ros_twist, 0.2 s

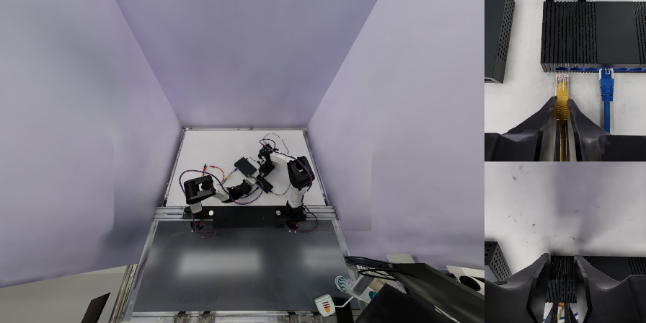R 270 -140 20, 0 0 -100, -71 -71 0, 22. L 188 -54 22, 63 -64 -44, -71 -71 1, 11. Camera -171 11 954, 52 0 -86, -1 -100 -1

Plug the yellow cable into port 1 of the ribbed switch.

right_twist: {linear: {x: 0.000, y: 0.000, z: 0.000}, angular: {x: 0.00, y: 0.00, z: 0.00}}
right_gripper: {position: 0.022}
left_twist: {linear: {x: 0.001, y: 0.002, z: -0.002}, angular: {x: 0.01, y: -0.03, z: 0.01}}
left_gripper: {position: 0.000}
